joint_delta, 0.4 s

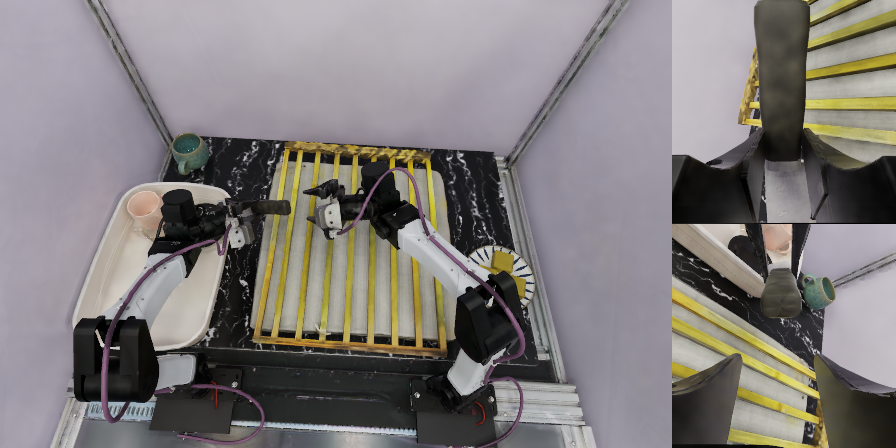R joints 32 103 82 -4 -53 -70, 371 63 252, 4 97 -26, 66 17 73, 60. L joints 2 79 46 9 59 69, 378 193 216, 50 -84 -21, -65 -20 -73, 31. Camera -88 -7 985, 49 1 -87, 5 -100 2

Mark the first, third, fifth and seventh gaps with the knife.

R514513514510492488501 L495497498530509498469
